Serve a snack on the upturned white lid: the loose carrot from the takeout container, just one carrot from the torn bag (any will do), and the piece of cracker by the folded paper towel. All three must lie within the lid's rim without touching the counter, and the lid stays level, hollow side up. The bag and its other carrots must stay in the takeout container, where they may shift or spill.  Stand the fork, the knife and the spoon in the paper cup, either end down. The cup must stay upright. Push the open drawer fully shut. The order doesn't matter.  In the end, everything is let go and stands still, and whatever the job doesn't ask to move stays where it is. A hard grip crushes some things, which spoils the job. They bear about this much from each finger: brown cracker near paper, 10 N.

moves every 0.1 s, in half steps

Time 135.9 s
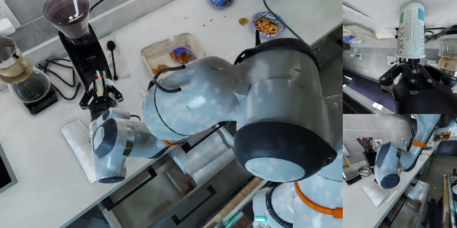C563 R441674368474514596403500474022e541578293

R514484444480500495500
R522478420471500491500
R523476430473500491500
R525478431465496487500
R529488436457492485500
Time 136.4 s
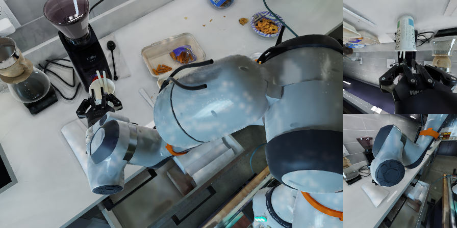C563 R443671356474529592404499473022e548572288

R532496442449490480500
R535496447447488481500
R545504474447486481500
R553516496447486481500
R560530521447486479500
